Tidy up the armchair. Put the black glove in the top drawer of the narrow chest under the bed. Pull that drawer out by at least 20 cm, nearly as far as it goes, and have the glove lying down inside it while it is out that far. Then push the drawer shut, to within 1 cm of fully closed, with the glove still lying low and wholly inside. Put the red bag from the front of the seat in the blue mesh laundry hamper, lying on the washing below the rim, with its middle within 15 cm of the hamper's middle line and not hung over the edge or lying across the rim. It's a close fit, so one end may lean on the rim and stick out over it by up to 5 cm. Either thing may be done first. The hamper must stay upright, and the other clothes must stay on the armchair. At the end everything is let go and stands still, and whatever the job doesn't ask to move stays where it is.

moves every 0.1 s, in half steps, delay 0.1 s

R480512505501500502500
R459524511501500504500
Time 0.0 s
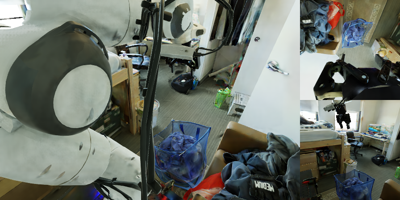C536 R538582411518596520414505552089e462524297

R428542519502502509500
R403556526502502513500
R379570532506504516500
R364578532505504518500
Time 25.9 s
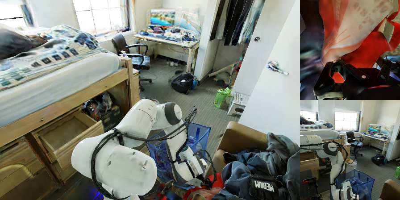C536 R590771367543584468432554549088e510621383

R498498499500500500460
R496500499500500500460
R497500497500500500460
R497500497500500500460
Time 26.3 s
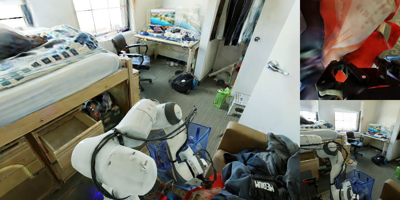C536 R590771367544584468432554549075e510621383

R497500497500500500460
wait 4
R489484503
R481468509
R468436518
R461408528
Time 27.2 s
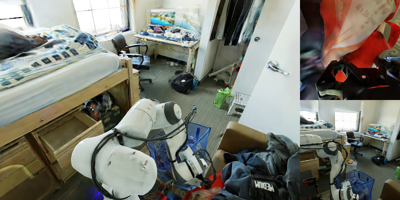C536 R589771366543584467431554548075e509620384

R464368533504500501490
R466338532507502504490
R468318526508502509490
R473356513506502508490
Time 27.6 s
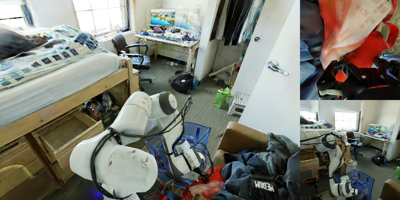C536 R584757371544584468431554549074e504608388

R472352511507500510490
R471348515507500510490
R471334523507498512490
R470320533509500513490
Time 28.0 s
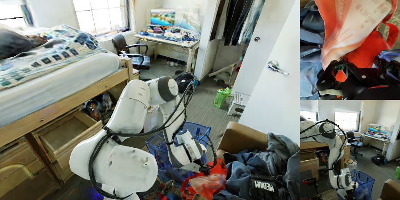C536 R582739373541586470430550551074e503588387

R476356524506500510490
R476354526507500510490
R473352530507500512490
R473340538507500512490
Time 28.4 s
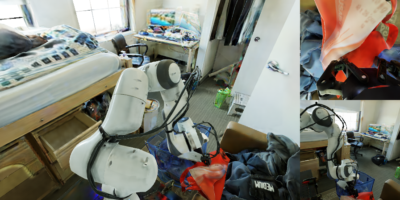C536 R579719378538588472428547552074e502567380

R481370530507500510490
R489406518507500506490
R493444502505500505490
R497472497
